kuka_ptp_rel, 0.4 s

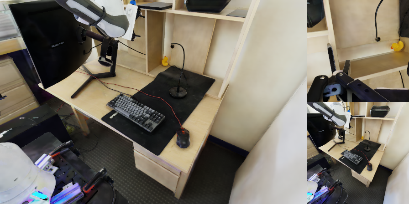R joints -24 7 29 -111 -127 166 42, 739 71 435, 94 -10 -32, -31 13 -94, 88. Camera 67 -469 631, 64 44 -63, 57 -82 1

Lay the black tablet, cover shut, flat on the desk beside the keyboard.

PTP_REL {A1 5.43, A2 4.52, A3 -0.77, A4 6.92, A5 -20.46, A6 -7.47, A7 10.32}
GRIP(88.0)
